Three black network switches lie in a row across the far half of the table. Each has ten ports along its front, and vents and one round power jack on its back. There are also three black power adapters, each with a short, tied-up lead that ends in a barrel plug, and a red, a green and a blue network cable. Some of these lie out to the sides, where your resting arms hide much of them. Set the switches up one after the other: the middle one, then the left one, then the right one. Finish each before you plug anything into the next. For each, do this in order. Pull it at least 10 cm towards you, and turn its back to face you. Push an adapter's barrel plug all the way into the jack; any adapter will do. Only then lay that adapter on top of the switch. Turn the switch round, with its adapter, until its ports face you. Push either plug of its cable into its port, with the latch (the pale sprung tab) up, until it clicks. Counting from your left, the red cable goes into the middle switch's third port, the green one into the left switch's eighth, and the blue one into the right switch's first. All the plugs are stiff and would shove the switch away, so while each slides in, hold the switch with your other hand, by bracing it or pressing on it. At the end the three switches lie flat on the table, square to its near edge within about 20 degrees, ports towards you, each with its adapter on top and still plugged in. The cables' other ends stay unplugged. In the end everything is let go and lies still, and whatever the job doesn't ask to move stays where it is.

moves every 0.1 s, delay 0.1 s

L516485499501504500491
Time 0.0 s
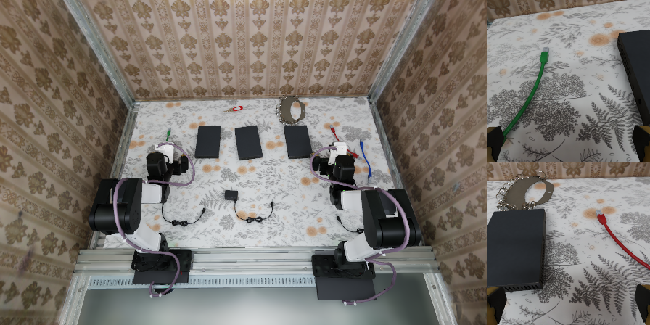C559 R576719392503542591600500496094 L423724398497547588599511497093

L531470499502509499491
L543464496501512499484
L543464495501512499489
L535475495498510499494
L534486490494509499489
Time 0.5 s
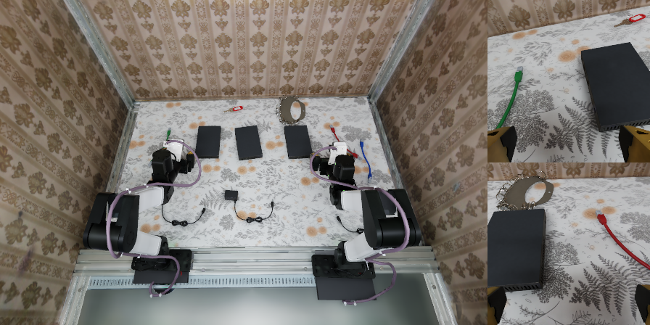C559 R576719392503542591600500496094 L436715396509545589598511484074

L537490488492510499489
L536488489493509498494
L536487488493509498488
L537488486492510498489
L534489487493509498494
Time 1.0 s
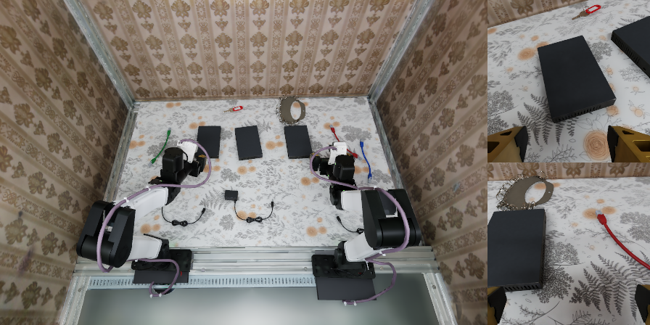C559 R576719392503542591600500496094 L450714391522554582595509469055

L536490486492509499489
L534491486492509499489
L533490486492509499494
L521491491495505498500
L518494492495504498489
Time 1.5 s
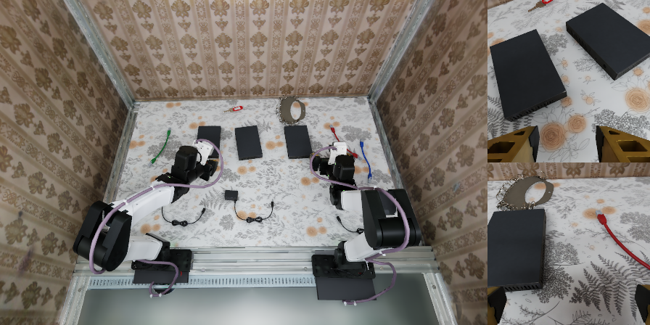C559 R576719392503542591600500496094 L463713385532562572589507455041

L517496492495504499489
L519494492495505499494
L518493494496504498500
L515495496496503498500
L514497496496503498500
